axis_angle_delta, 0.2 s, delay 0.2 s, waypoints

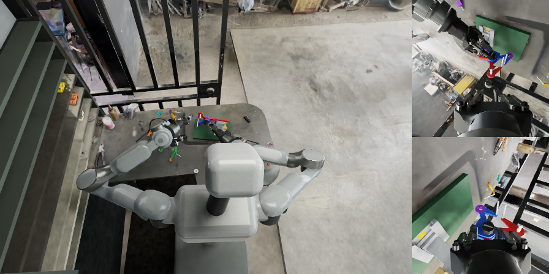R 568 15 121, 78 50 -38, 8 53 84, 38. L 516 109 273, 73 -44 -53, 8 82 -57, 25. Camera -184 39 1283, 49 -1 -87, -2 -100 0

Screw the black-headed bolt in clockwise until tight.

right position: -0.1 0.4 0.6; rotation: -0.99 0.12 0.03 17.9; gripper: 4.0
left position: 0.0 0.0 0.0; rotation: 0.66 0.65 -0.38 0.7; gripper: 2.5
